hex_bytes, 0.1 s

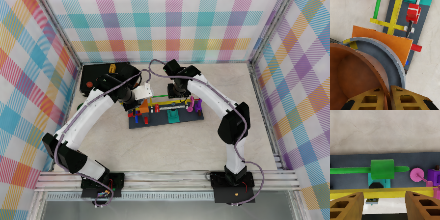R 51 783 540, -7 94 34, 99 3 13, 43. L -143 708 456, 11 92 38, 36 32 -87, 5. Camera 960, -1 87 50, 100 1 0

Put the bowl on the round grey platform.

8008008008008008008897FC805813800800800FFF
